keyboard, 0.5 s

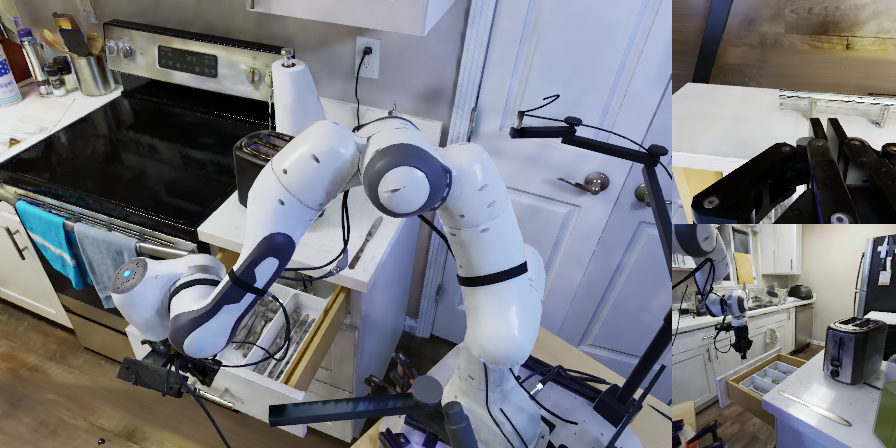R -254 910 607, 20 97 10, -91 15 38, 8. Camera 863, 1 63 78, 100 -1 0

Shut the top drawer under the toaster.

> a11 f57 s10 i8 q1 j2 x1
